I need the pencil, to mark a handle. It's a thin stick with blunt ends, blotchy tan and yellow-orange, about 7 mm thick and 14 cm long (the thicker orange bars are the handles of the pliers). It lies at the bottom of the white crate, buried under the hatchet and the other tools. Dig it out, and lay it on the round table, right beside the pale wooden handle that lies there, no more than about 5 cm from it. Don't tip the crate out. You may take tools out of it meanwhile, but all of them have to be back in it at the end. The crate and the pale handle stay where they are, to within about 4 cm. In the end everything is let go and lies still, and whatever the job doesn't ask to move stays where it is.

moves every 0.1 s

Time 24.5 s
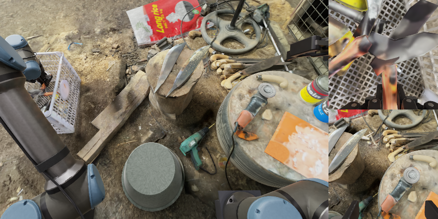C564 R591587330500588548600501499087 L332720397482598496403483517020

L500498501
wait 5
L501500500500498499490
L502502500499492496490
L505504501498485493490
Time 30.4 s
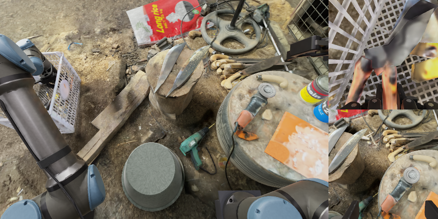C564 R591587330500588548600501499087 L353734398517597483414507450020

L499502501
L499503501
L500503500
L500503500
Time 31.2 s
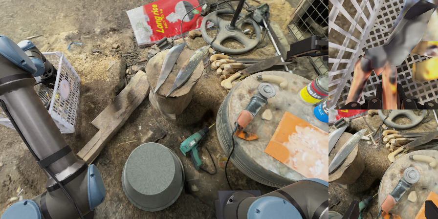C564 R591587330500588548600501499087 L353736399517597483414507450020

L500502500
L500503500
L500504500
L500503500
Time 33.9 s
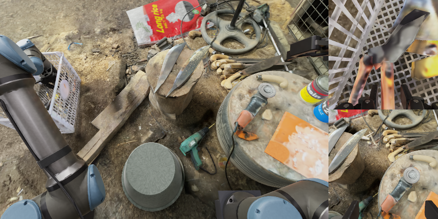C564 R591587330500588548600501499087 L352733399517597484414507450033

L473451496507499510494
L471459491508499512489
L476470491507499510495
L487487494504499506495
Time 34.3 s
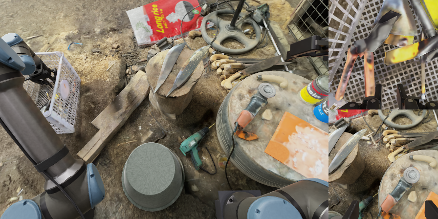C564 R591587330500588548600501499087 L343720397505600493414501449023

L494493498502499503500
hold
hold
hold
L484514491
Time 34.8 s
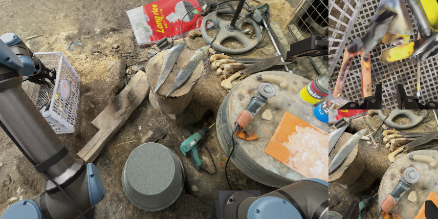C564 R591587330500588548600501499087 L342720396503600494414500448022

L458543472502498501500
L447555462502497501500
L467538473
L491512491
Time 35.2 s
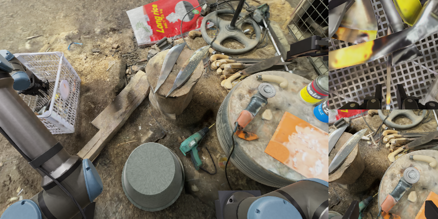C564 R591587330500588548600501499087 L327733388502600496416500446022

L502502499
L501502499
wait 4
R500500500500500500460
R500500500500500500460 L500502500
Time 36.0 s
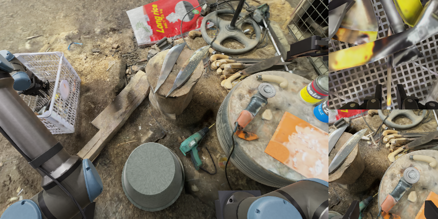C564 R591587330500588548600501499078 L328734387503600496416500446022

R500500500500500500460 L499503501499501500500
R500500500500500500462 L499503501
R500500500500500500476 L499502501
R500500500500500500485 L500502501
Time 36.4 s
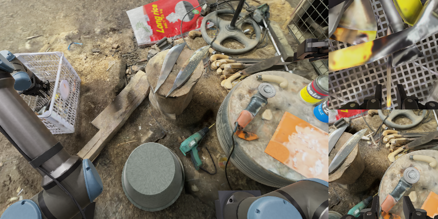C564 R591587330500588548600501499033 L327735388503600495415500447022

L499502502499500501500
L499502502
L499502502
L499502501
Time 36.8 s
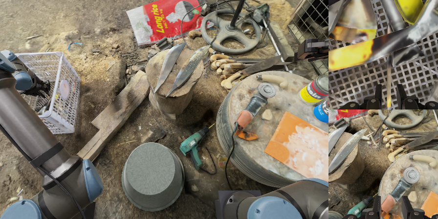C564 R591587330500588548600501499031 L327736388502600494415499447022

L499502502499500500500
L499502501
L499502501
L499502501499500501500
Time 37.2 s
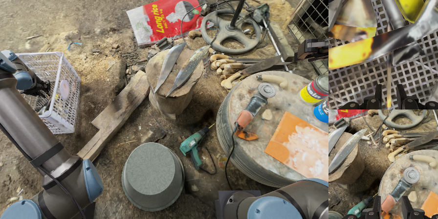C564 R591587330500588548600501499031 L327737388502600493415498447022

L499502502
L499502502
L499502501
L499502501499501500500
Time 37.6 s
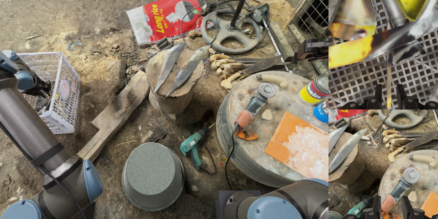C564 R591587330500588548600501499031 L327738389501600493415497447022

L499502502
L499501502
L500502501
hold
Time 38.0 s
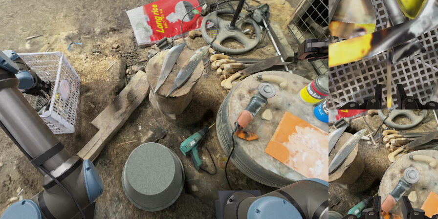C564 R591587330500588548600501499031 L327738389501600492415497448022

L500503500
L500502500
L500503500
L499502500
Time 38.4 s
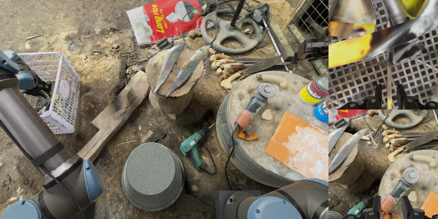C564 R591587330500588548600501499031 L327739389501600492415497448022

L500503500
L499502500
L499502501
L499502501
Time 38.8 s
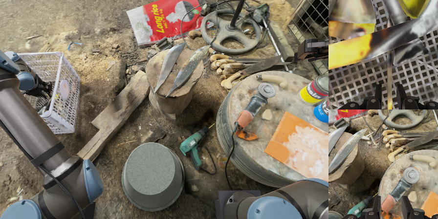C564 R591587330500588548600501499031 L327740389501600492415497448022

L499503501
L499502500
L499502500
L499502500
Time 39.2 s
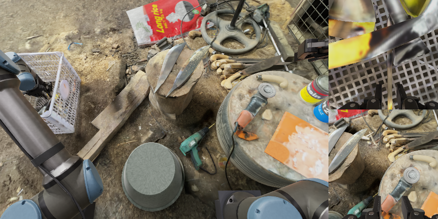C564 R591587330500588548600501499031 L327741389501600492415497448022

L500503500
L500503500
L499502500499500501500
L499502500
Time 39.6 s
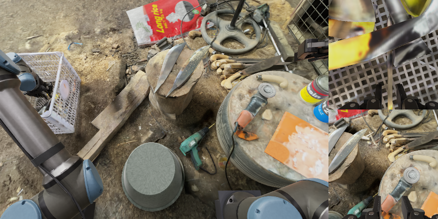C564 R591587330500588548600501499031 L327742389501600491415496448022

L500500500500500500500
hold
hold
hold
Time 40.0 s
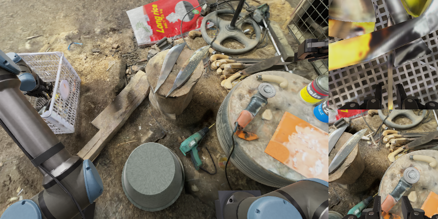C564 R591587330500588548600501499031 L327742389501600492415497448022

hold
L499500500499500501478
L499500500499500501478
L499500500499500501478
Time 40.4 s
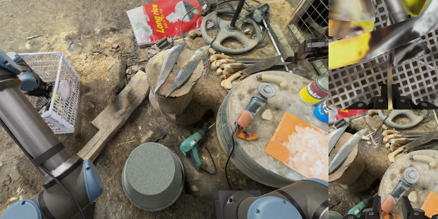C564 R591587330500588548600501499031 L326742389500600491415496448007

L500500500500500500492
L500500500500500500495
L501500500500500500495
L500500500500500500495
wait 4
L497498505500500502495
L494496509500500505495
L491494513500500508495
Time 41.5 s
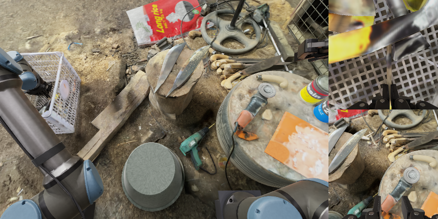C564 R591587330500588548600501499031 L325741391497600491415493448005

L494495509500500506495
L493495509500500505495
L492495510500500505495
L490494513500500508495
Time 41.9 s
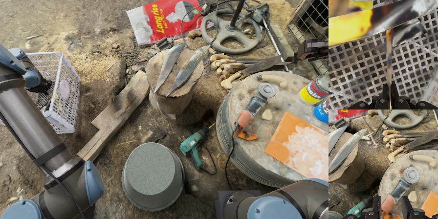C564 R591587330500588548600501499031 L323739394489599491416486448005

L491494513500500508495
L492495511500500507495
L492482513501500506495
L493470514501500506495
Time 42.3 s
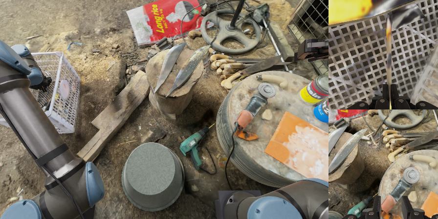C564 R591587330500588548600501499031 L320736399481598492417480448005

L500450508502501502495
L507440499502502498495
L517438482503505493495
L521444472503507493495
